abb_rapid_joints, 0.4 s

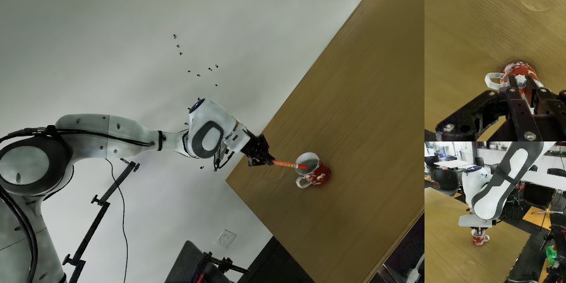R joints 19 40 -15 -113 11 152 75, 604 29 186, 0 -6 -100, 97 22 -1, 16. Camera 355 -511 710, 28 86 -44, 46 -52 -72
MoveAbsJ [19.1,40.2,-15.1,-112.9,10.8,151.9,75.0], vmax, fine, tool0;
g_MoveTo 15.6;

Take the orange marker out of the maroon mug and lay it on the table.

MoveAbsJ [35.8,41.2,-27.3,-126.9,3.5,164.7,88.3], vmax, fine, tool0;
g_MoveTo 0.0;
